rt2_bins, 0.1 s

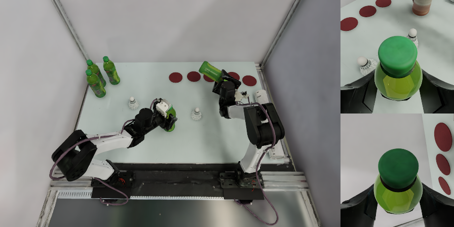R 505 -243 168, 95 -23 -21, -13 33 -94, 66. L 289 27 138, 68 -68 -26, -71 -71 -1, 66. Camera -178 4 939, 51 3 -86, 1 -100 -2

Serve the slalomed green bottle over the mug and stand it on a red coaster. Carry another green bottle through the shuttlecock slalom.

0 128 128 127 128 128 128 183 128 127 124 128 128 127 182
